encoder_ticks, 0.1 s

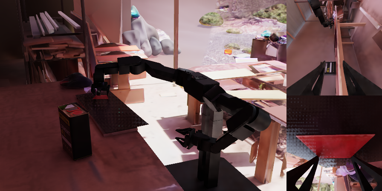R joints -102 39 126 -30 -88 81 81, 636 -495 35, -14 -35 -93, 94 -34 -1, 87. L joints -34 -96 -23 122 -34 50 7, 378 247 19, 56 -83 1, 0 -1 -100, 46. Torso joints 180. Base. Camera 1079 1629 808, -32 -88 -34, -94 34 0
883,2486,3477,1702,1045,2972,2968,87,1660,957,1785,3437,1656,2611,2131,46,180,0,0,2048

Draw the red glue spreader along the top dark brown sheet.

883,2486,3477,1703,1045,2972,2967,84,1660,957,1785,3437,1656,2611,2131,45,180,0,0,2048
